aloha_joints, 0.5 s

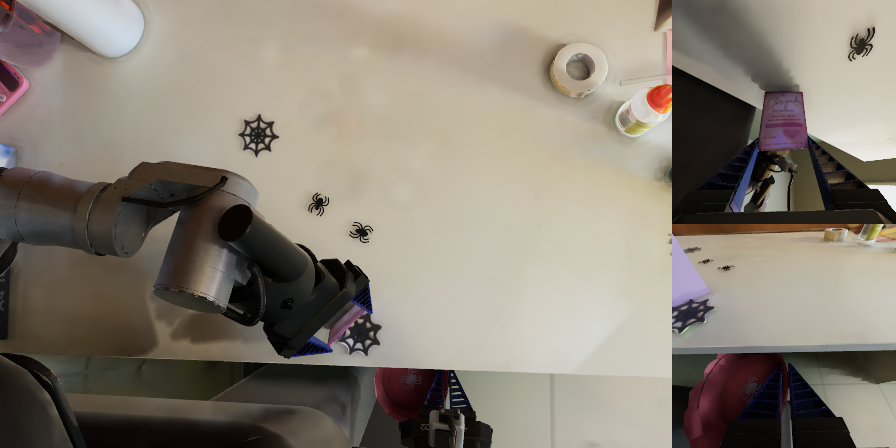R joints 47 -28 39 -80 -42 -47 -114, 25 -242 -48, 85 1 -53, 1 -100 0, 11. L joints -60 21 -77 -108 71 69 -50, 99 -112 89, -33 -31 -89, 70 -71 -1, 70. Camera 176 -210 842, 7 15 -99, 1 -99 -15
[-1.054, 0.367, -1.339, -1.891, 1.237, 1.202, -0.872, 0.67, 0.819, -0.486, 0.679, -1.395, -0.730, -0.817, -1.984, 0.11]

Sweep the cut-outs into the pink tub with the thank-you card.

[-1.024, 0.267, -1.369, -1.860, 1.186, 1.167, -0.925, 0.29, 0.819, -0.486, 0.679, -1.395, -0.730, -0.817, -1.984, 0.00]
